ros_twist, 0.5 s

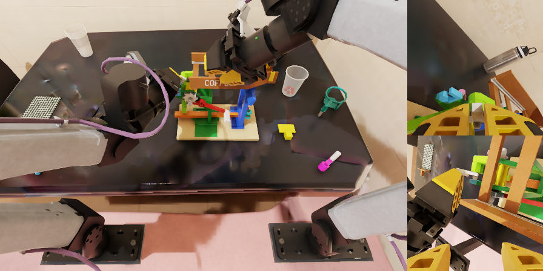R 290 -21 242, 23 67 -70, 21 -74 -64, 39. L 343 85 186, 92 -33 -20, -3 -57 82, 8. Camera -81 11 547, 57 -1 -82, -1 -100 0

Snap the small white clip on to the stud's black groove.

right_twist: {linear: {x: 0.000, y: 0.000, z: 0.000}, angular: {x: 0.00, y: 0.00, z: 0.00}}
right_gripper: {position: 0.040}
left_twist: {linear: {x: 0.000, y: -0.003, z: -0.002}, angular: {x: 0.00, y: 0.01, z: -0.02}}
left_gripper: {position: 0.000}
